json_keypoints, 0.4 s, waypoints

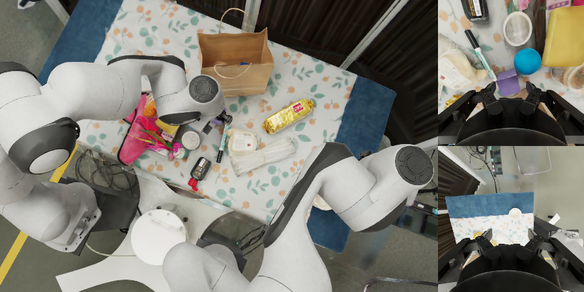R 356 -472 295, 0 0 -100, -100 3 0, 85. L 451 -54 62, 12 -2 -99, 22 98 1, 72. Camera 149 -208 1248, 17 8 -98, 40 -92 -1
{"right": {"points": [356.6, -471.8, 415.4, 408.8, -473.3, 295.2, 303.9, -470.4, 295.5]}, "left": {"points": [436.5, -51.6, 181.2, 460.9, -9.1, 62.4, 440.9, -98.6, 61.7]}}

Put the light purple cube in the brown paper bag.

{"right": {"points": [356.5, -471.9, 415.2, 408.7, -473.4, 295.0, 303.8, -470.6, 295.3]}, "left": {"points": [439.1, -53.2, 164.1, 464.0, -12.7, 44.7, 444.2, -102.2, 45.5]}}
